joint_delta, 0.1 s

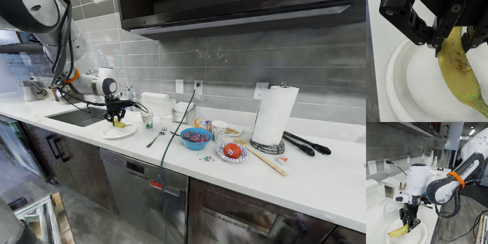R joints 15 18 27 -118 -4 141 -45, 450 428 63, 2 16 -99, 100 -4 1, 32. Camera 165 -393 402, 70 59 -40, 65 -76 1

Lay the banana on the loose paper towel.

R509551496614499446518499
